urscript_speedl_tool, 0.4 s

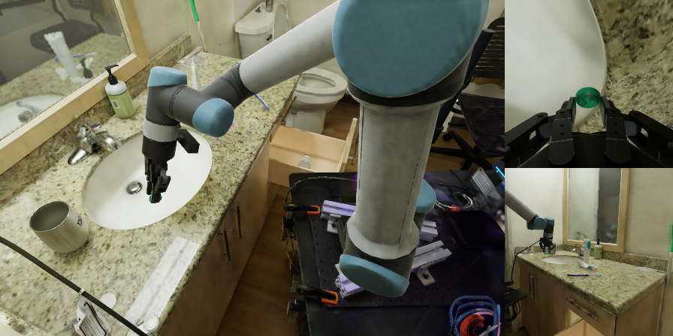R -249 560 430, -26 90 -36, 53 -18 -83, 29. Camera 618, 0 74 67, 100 0 0

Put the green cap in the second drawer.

speedl(in_tool([0.232, -0.127, -0.135, -0.08, -0.22, 0.66]), a=5)
rq_move(255)
